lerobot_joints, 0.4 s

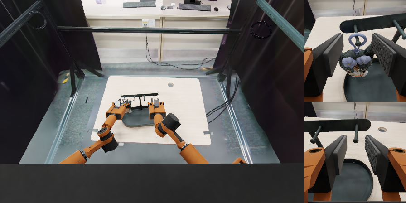R joints 120 -103 -126 -63 -34 47 50, 587 -15 195, 86 6 -50, 7 -100 0, 27. L joints -88 -88 137 -88 53 45 -66, 594 185 181, 86 -9 -50, -10 -99 0, 41. Torso joints 18. Base. Camera 58 -1 932, 58 0 -82, 0 -100 -1
{"right_j1.pos": 119.6, "right_j2.pos": -102.8, "right_j3.pos": -126.1, "right_j4.pos": -62.5, "right_j5.pos": -33.7, "right_j6.pos": 46.9, "right_j7.pos": 50.0, "right_grip.pos": 37, "left_j1.pos": -87.5, "left_j2.pos": -87.8, "left_j3.pos": 136.6, "left_j4.pos": -87.7, "left_j5.pos": 53.2, "left_j6.pos": 45.3, "left_j7.pos": -66.1, "left_grip.pos": 56, "t1.pos": 18.0, "forward.pos": 0.0, "left.pos": 0.0, "turn_left.pos": 0.0}

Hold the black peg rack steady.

{"right_j1.pos": 121.6, "right_j2.pos": -102.1, "right_j3.pos": -129.0, "right_j4.pos": -61.7, "right_j5.pos": -32.1, "right_j6.pos": 48.0, "right_j7.pos": 52.3, "right_grip.pos": 36, "left_j1.pos": -86.1, "left_j2.pos": -87.2, "left_j3.pos": 137.3, "left_j4.pos": -90.6, "left_j5.pos": 53.0, "left_j6.pos": 46.8, "left_j7.pos": -65.1, "left_grip.pos": 58, "t1.pos": 18.0, "forward.pos": -0.1, "left.pos": 0.1, "turn_left.pos": 0.0}
